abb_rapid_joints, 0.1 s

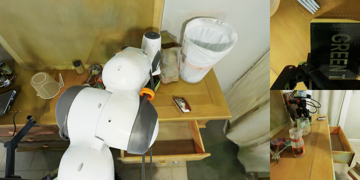R joints 34 29 2 -101 -2 130 104, 534 385 50, 0 0 -100, 92 40 0, 69. Camera 167 -7 820, 30 43 -85, 81 -58 -1
MoveAbsJ [34.3,29.2,1.6,-101.1,-2.0,129.9,104.5], vmax, fine, tool0;
g_MoveTo 68.8;

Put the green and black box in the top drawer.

MoveAbsJ [34.2,29.0,1.7,-101.1,-1.7,129.6,104.3], vmax, fine, tool0;
g_MoveTo 68.4;
